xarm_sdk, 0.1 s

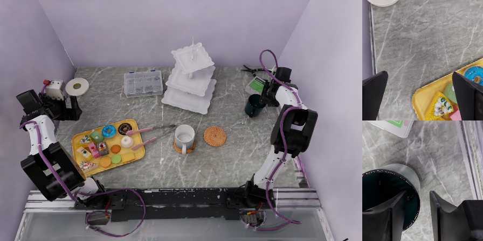R 439 -439 82, 53 -17 -83, -31 -95 0, 34. L 342 454 160, 80 -9 -59, -11 -99 1, 90. Camera -183 4 944, 52 -3 -86, -1 -100 2
right.set_servo_cartesian([439.5, -438.9, 81.5, 179.8, -33.8, -17.8])
right.set_gripper_position(322)
left.set_servo_cartesian([341.8, 454.1, 160.0, 179.1, -54.1, -5.5])
left.set_gripper_position(843)

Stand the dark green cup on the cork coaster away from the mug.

right.set_servo_cartesian([440.2, -439.9, 79.0, 179.8, -33.6, -17.8])
right.set_gripper_position(321)
left.set_servo_cartesian([341.6, 453.9, 159.7, 178.9, -54.1, -5.4])
